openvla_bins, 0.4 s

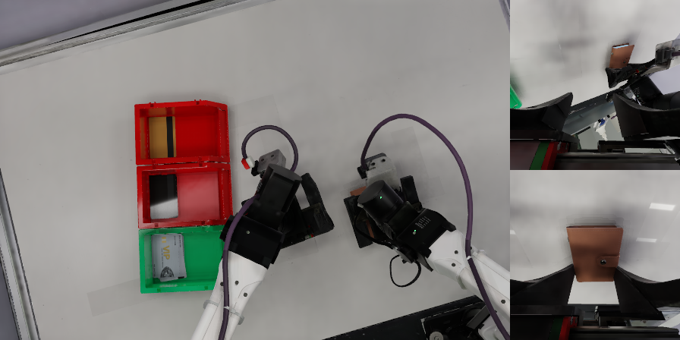R 252 101 1136, -7 -18 98, 94 -34 1, 75. L 93 107 1034, 43 -7 90, 83 -37 -42, 86. Camera 1162, 0 -11 -99

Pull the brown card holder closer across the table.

128 129 135 128 128 127 203 128 128 128 128 127 128 255
